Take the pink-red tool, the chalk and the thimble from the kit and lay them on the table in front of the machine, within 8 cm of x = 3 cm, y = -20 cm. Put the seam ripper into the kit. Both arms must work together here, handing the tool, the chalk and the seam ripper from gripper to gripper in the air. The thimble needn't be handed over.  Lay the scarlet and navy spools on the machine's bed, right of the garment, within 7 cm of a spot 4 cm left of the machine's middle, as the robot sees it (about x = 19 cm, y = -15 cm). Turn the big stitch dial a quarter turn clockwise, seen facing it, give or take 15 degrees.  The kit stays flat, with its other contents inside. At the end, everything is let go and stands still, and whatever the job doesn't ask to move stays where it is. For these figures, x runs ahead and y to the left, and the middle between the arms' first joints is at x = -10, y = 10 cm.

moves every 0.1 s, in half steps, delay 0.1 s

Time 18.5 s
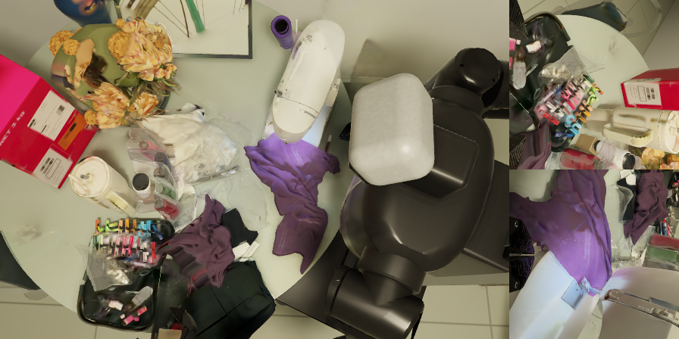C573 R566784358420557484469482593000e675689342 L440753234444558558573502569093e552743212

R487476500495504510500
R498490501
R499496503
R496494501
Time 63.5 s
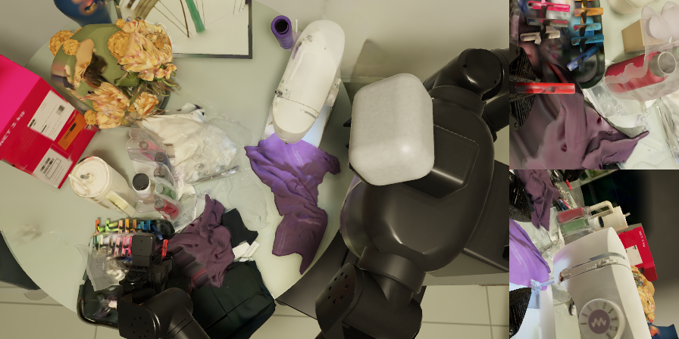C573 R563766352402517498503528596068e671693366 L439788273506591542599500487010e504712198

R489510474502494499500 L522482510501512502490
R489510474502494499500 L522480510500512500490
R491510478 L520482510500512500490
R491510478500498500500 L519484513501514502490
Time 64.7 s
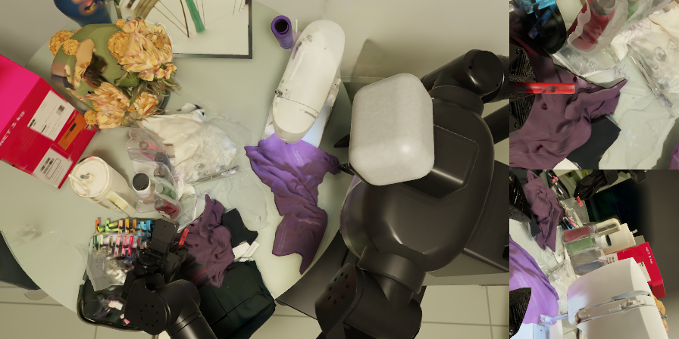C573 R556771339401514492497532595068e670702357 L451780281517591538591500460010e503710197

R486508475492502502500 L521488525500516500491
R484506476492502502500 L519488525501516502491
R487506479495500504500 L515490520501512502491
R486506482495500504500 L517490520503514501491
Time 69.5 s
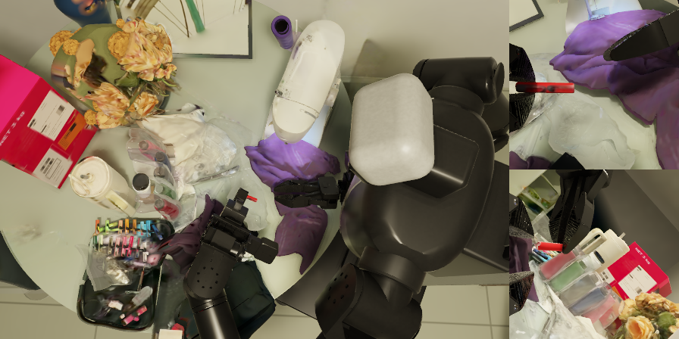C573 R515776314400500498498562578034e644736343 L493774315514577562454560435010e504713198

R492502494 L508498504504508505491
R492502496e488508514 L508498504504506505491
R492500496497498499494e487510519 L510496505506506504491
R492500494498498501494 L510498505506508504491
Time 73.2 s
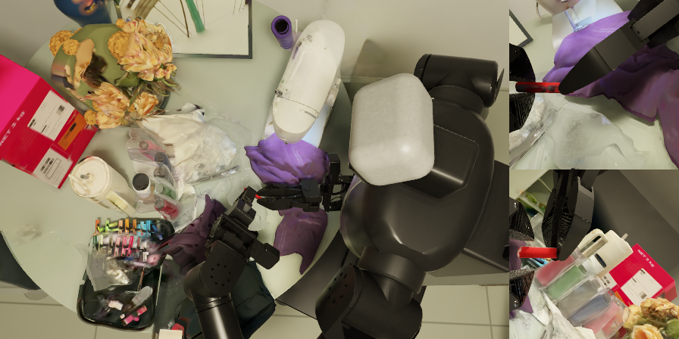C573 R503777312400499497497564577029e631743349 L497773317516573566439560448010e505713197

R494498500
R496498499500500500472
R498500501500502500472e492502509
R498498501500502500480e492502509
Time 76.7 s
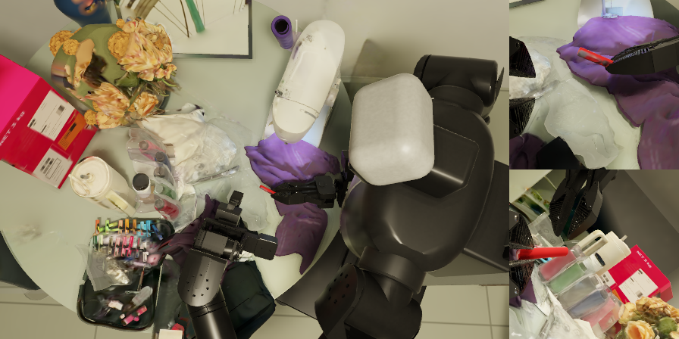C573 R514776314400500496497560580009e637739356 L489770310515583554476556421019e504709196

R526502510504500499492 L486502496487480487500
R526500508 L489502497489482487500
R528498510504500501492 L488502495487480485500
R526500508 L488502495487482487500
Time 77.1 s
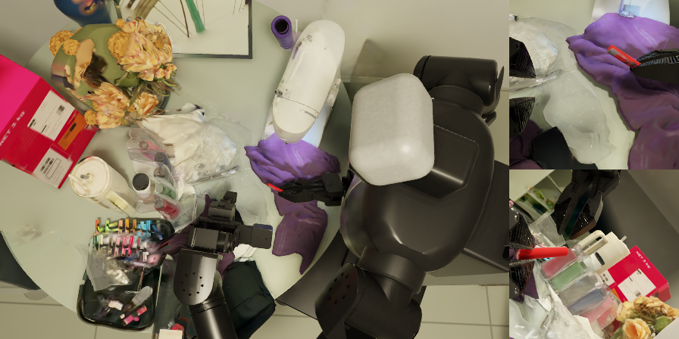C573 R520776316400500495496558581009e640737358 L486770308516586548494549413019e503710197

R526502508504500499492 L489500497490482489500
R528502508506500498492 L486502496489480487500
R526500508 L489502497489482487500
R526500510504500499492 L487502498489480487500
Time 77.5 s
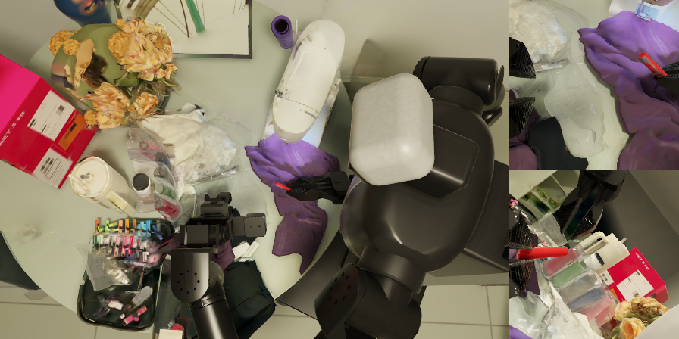C573 R525776317400500495496556583009e644734360 L484771307518588543511542410019e502712199

R529500512e524482503 L484502497487478487500
R526500510503500497492e523482501 L486500496490482489500
R526500510503500497492 L487500498492480488500e502516514
R528500514506500498492 L484502495489476487500e502518514
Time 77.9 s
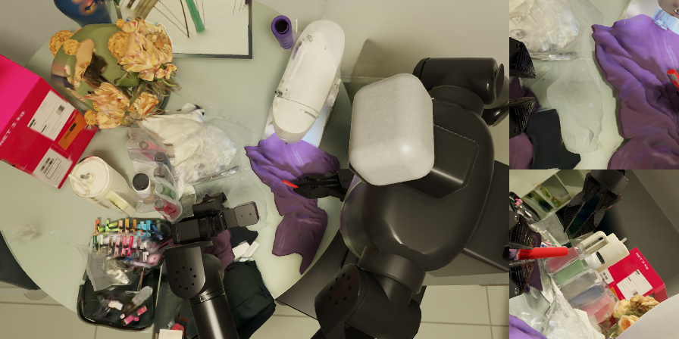C573 R530776319400502495496554584009e647732361 L481771306520590539528533410019e502714201

R525502513 L486502496492480488500
R523502514503502497492 L486502496492480488500
R526502515505500496492 L482502495490476489500
R523500514505500496492 L482500497493478490500
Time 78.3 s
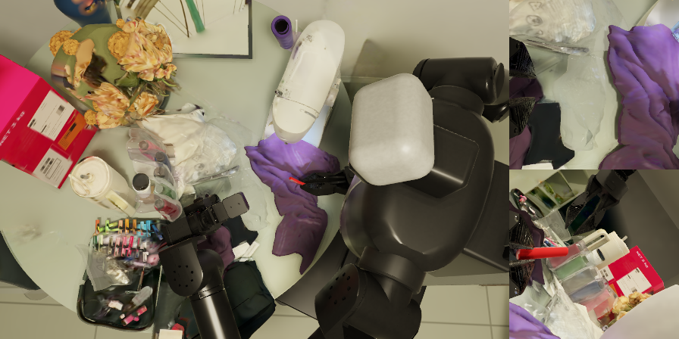C573 R535776321400503495497551586009e650729363 L478772305522591536545523414019e502716204

R524500515505502496492 L484500497495480491500
R525500517505502496492 L482500495493476492500
R525502517505500496492 L482502495493476490500
R523500518505500496492 L484500497495478491500
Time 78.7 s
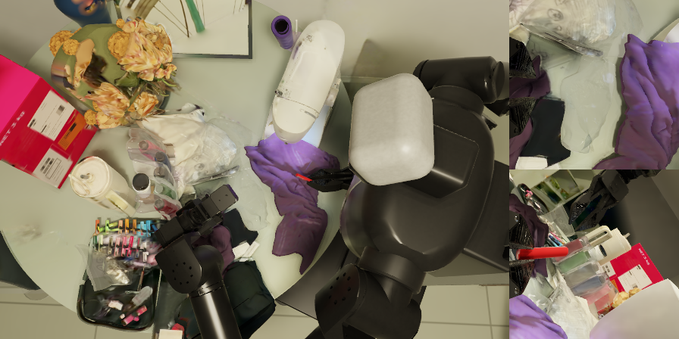C573 R539776324400506495499548588009e652725366 L474773304523591535560515422019e501717205

R523500520507502496492 L482500495496478493500
R524500522507502496492 L482500495496476493500
R517500513 L489500497497486497500
R516500516503500497492 L489500497497486497500
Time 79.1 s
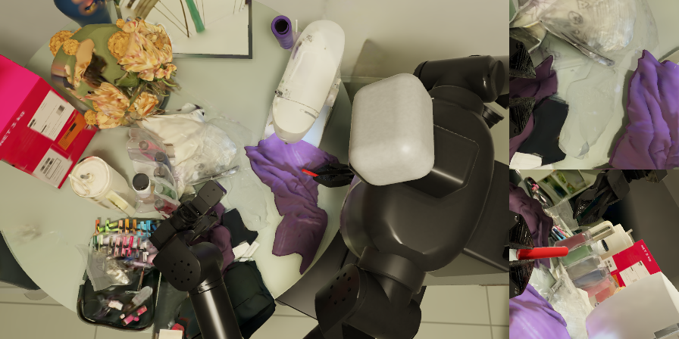C573 R543776327400509496500545589009e654722368 L471773303522591535571510430019e501718207

R517500520505502496492 L486500496496480495500
R521502525507502496492e517476507 L482500495497476497500
R516500516 L487500498499484498500
R516502518504502494492 L489502497499484498500
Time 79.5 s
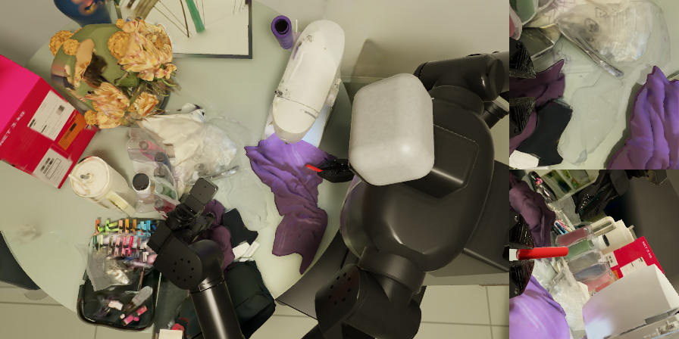C573 R547776331401511497502542591009e656718371 L467773302519591536581507442019e501719207

R518500522506502494492 L486504494499480498500e499496498
R521502525506500494492 L484502495499478498500e499498498
R514502518504500494492 L487502494497482499500
R513502521506502494492 L487500498498482501500
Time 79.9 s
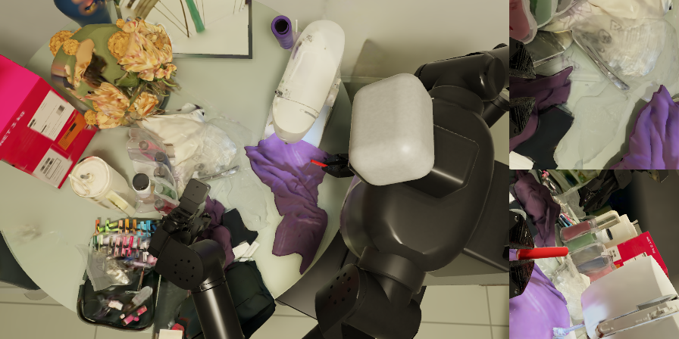C573 R550776335401515498504539592009e658714374 L464774301515591538589504454019e502719207

R514502525506502494492 L484500497501480502500
R517502526506502494492 L484502495501478502500
R513502521506502494492 L488504495500482500500
R513502521506502494492 L489502497500484500500
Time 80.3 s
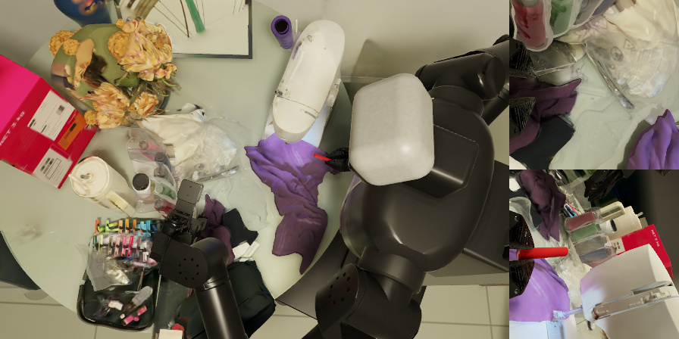C573 R552777339402519501507535594009e659711377 L461775300509592539594505466019e502720208

R514502525506502494492 L484504495501480502500
R515502527506502494492 L482504495501478504500
R512502524506502494492 L488504495501482502500
R510502524506502494492 L489504497501484502500
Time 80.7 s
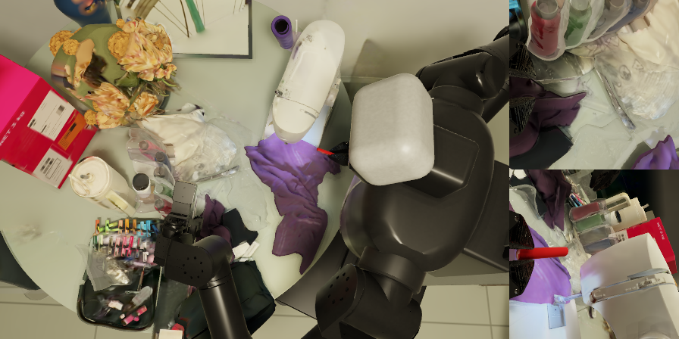C573 R555777344403523503510530595009e659707381 L457775299502592540598507480019e503722209

R511502526506502494492 L484504497501482502500
R513502527506502494492e504476513 L486506494501480502500
R513502527506502492492e504474513 L484506495501480502500
R513504527508502491492 L486506496501482502500
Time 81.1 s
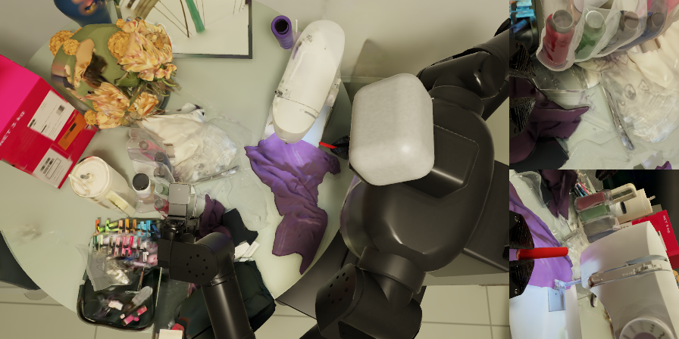C573 R557778350404528506513525596009e659703384 L453776298494592540600508495019e504724211

R511502528508502493492 L484506495501482502500
R511502528506502494492 L486508494501482502500
R511502528506502492492 L484508495501482502500
R512502524506502492492 L488508495500486500500
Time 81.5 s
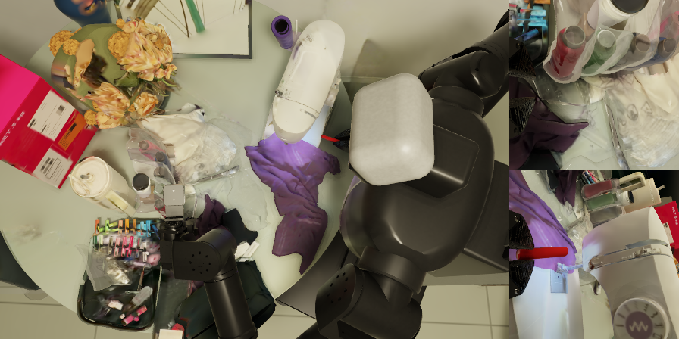C573 R560778356406533509516520597009e658699388 L450778297487591539599510508019e505727213

R509500522506502494492 L488508495500488500500
R511502526506502494492 L484510495501486502500e514520517
R511502528506502494492 L483510493501486502500e516522518
R511504528506502492492 L490514495502486499500
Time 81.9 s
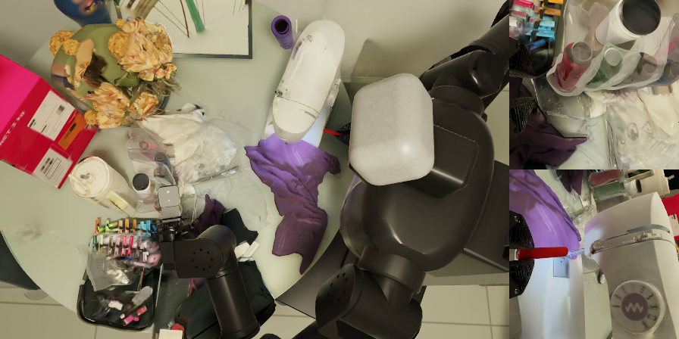C573 R562779361408536512519515597009e656695393 L446779296483591538598511518019e507729216

R511502526506502492492 L487512494500484500500
R510500524506502494492 L487512494500486500500
R505504523506502492492 L486510496500490500500
R500506527505502490492 L485512492501490502500
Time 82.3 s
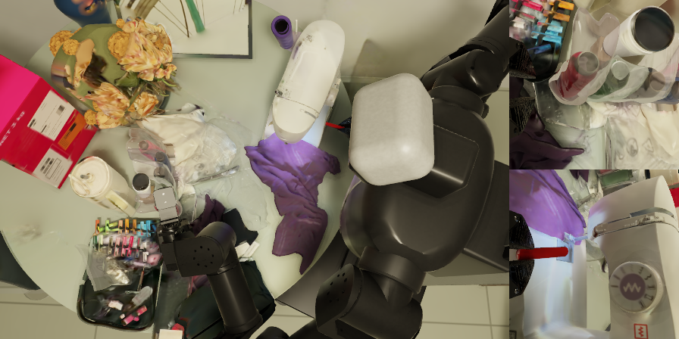C573 R563779365410540515521510597009e654692396 L444781295480591536596511526019e508732219

R495504529504502492492 L485514492501490502500e516518516
R494504527504502492492e485484519 L487516494500490500500
R497506528505502490492 L490518495501490497500
R497504528505504490492 L485516492500490500500
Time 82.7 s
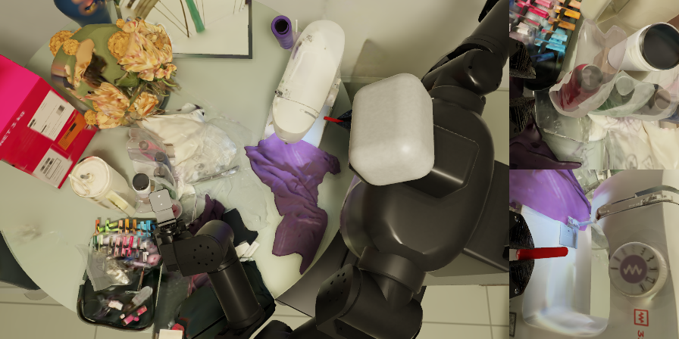C573 R563781372413547519524505597009e649688402 L441784294476591535594512533019e510735222

R496504527506502492492 L485516492500490500500
R495504523504502492492 L490514495500492500500
R487506519502502493492 L489514493500492500500e517516520
R481506512498502494492 L489514493500494500500e519518521
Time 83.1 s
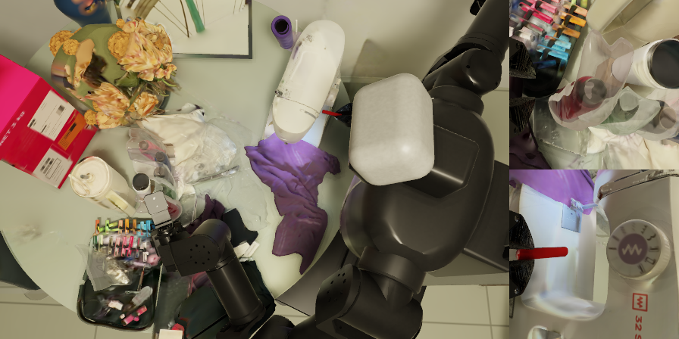C573 R562782377417551522526501597009e644686407 L437786292473590533591513539019e512736225

R476504512499502496492 L494516496500494500500
R476502510501502496492 L492514494
R478502509 L492512496500494500500
R480500509499500498492 L492512494
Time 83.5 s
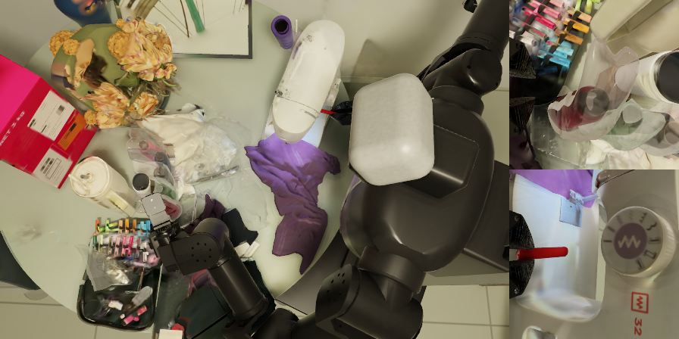C573 R558783379419554522527501596009e641686409 L435788292471590532590514542019e514739228

R484502509 L494510496500496500500
R483500507499502498492 L494510496e514512518
R486502509 L497508497499496498500e515514520
R485500507499500498492 L499512498
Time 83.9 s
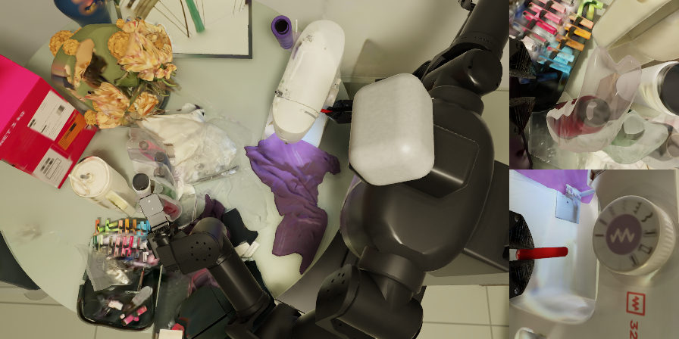C573 R555784380421556523528501596009e640686410 L434790292471590532589514544019e515740230

R488500508 L497508497502496499500
R487498506502500499492 L494504496
R489500506501502497492e503502497 L499506496
R489500506 L497506497
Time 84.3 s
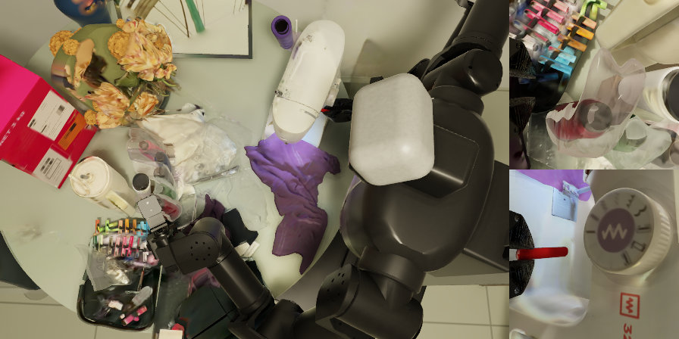C573 R554785381421558523528500596009e639685410 L433790291470590532588513545019e517741232

R492500502 L497506497500498500500e512508517
R495502504 L497504497e512510519
R493500504 L502508499499496498500
R492500507499502498492 L499506496
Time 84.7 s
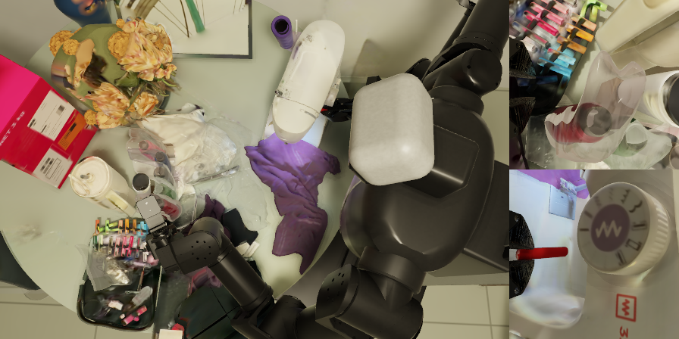C573 R552785382422558523529501596009e639685410 L432791291470590531587514546019e518742234

R491500505e489500506 L497504499
R490498503 L496504499
R495502504 L496504499500498500500
R495502504 L497502499
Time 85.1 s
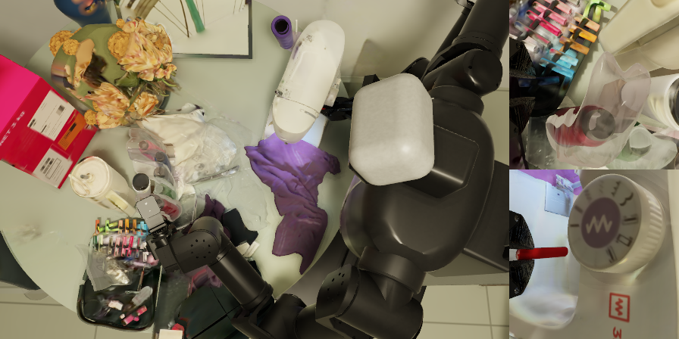C573 R551785382423559524530501596009e638685411 L432792291470590530587514547019e518742235

R493502504499502498492 L496502499e510506511
R493502504 L495502497501498502500e510506511
R492498502 L502504499
R497498503 L503502497
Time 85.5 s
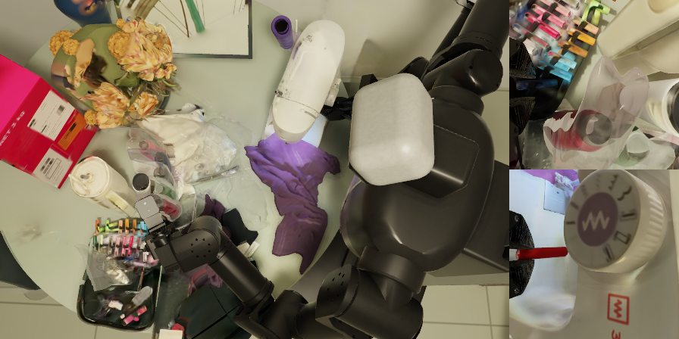C573 R550786383423560524530501595009e638685411 L431793291468590530587514548019e519743237

hold
hold
hold
hold
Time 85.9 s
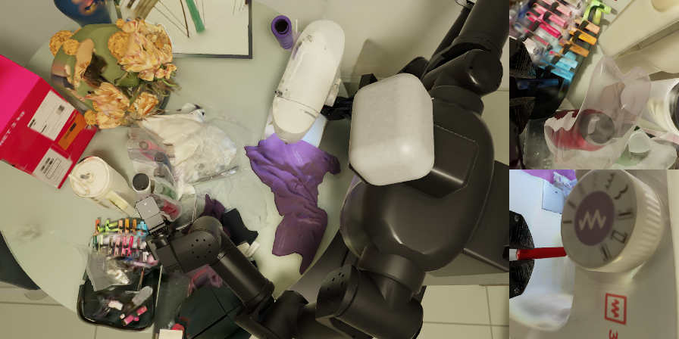C573 R550786383423560524530501595009e639686410 L432793290468590530587514548019e519743237

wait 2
R498508501 L498508494504496494500
R496516501 L497516490507494489500
R495518504 L496516489507494489500
R495514504502500499492 L496512493506494492500
R495512504 L496510495506494492500
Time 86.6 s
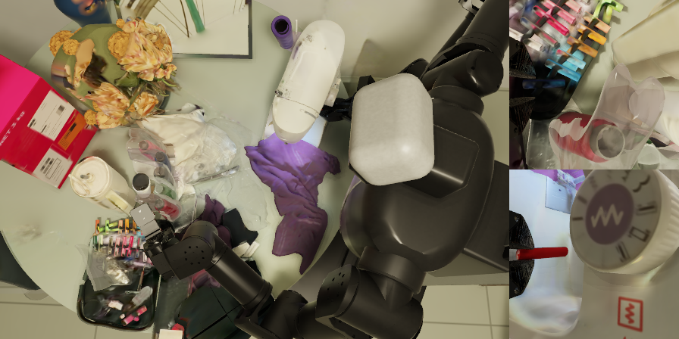C573 R550789383424560524530500595009e643688407 L431796288474591533585506552019e519743237

R494512502 L497510497506496492500
R498512501 L494508496504496494500
R498506501 L495504497
L496502501501498497500
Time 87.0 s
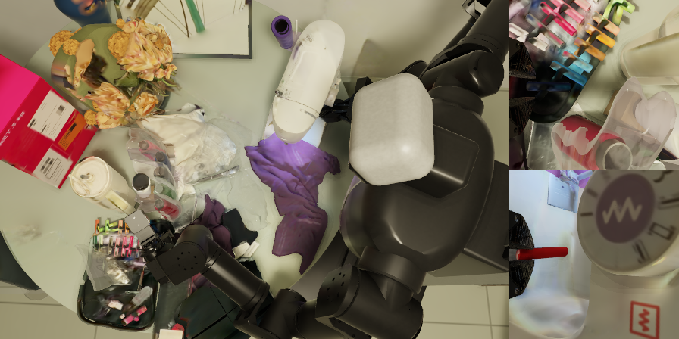C573 R549791384424560524530500595009e645690405 L431798287477591535584500555019e518742237

L497504505
L496506506
L496506506
L496504506
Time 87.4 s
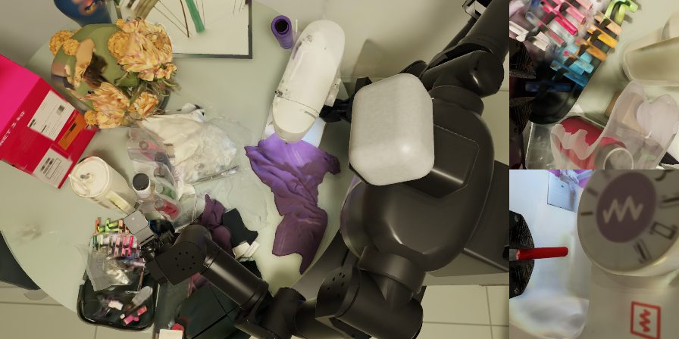C573 R549791384424560524530500595009e645691405 L431799287477591535583500555019e518742238

L496504508
L496504506
L496504506
L496504506
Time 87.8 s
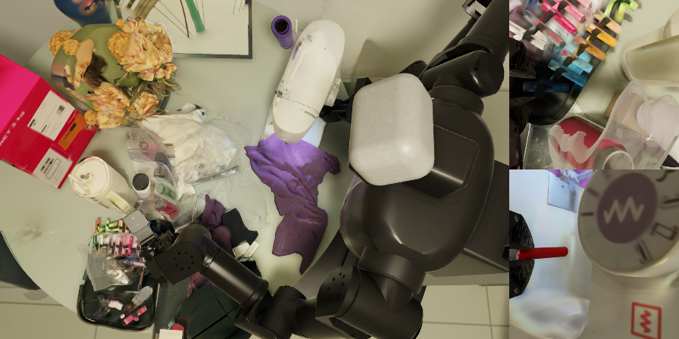C573 R549791384424560524530500595009e645691405 L431800288477591535583500555019e518742239

L496506506
L496506506
L497504505e494496494
L497504505e494496494
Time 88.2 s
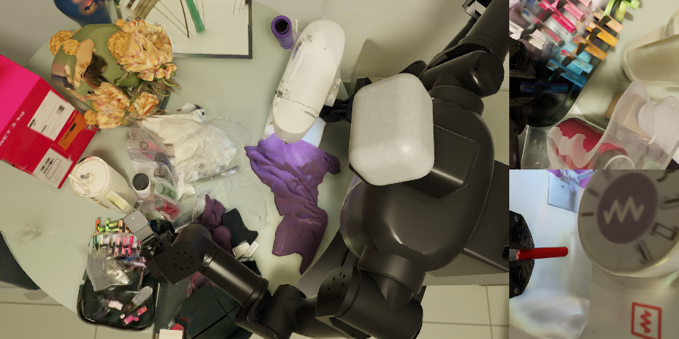C573 R549791384424560524530500595009e645691405 L431802289478591536583499555019e518742240

L494502502
L496502506
R500500500500500500520 L497500505500502500481
R500500500500500500520 L497498505500502500481
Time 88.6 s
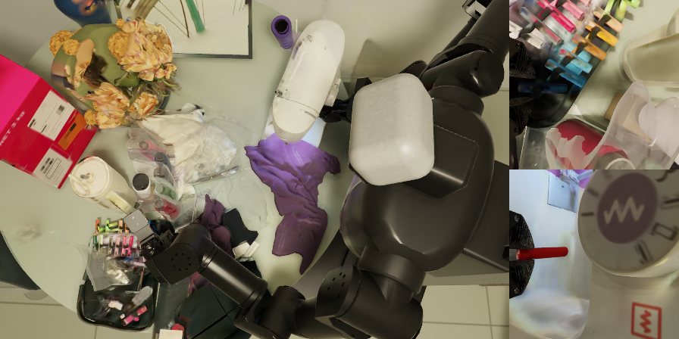C573 R549791384424560524530500595010e645691405 L430803288477591535583500555015e517742239

R500500500500500500517 L497498505500500500488
R500500500500500500507 L499498503500500500491
L499500503500500500491
L499500503501500502491
